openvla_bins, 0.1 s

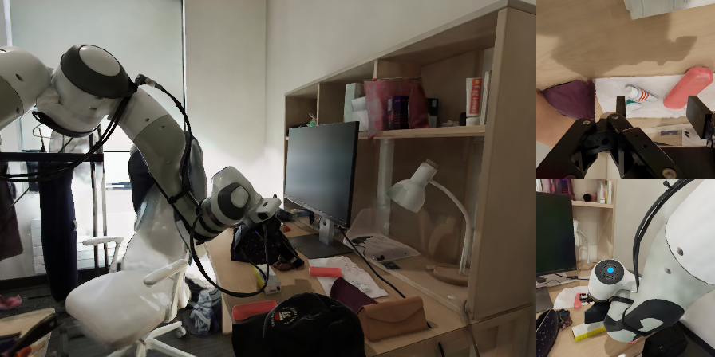R 84 243 809, 63 76 16, -7 -14 99, 60. Camera 432, 1 -99 -12

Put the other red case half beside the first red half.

136 129 137 128 130 128 172
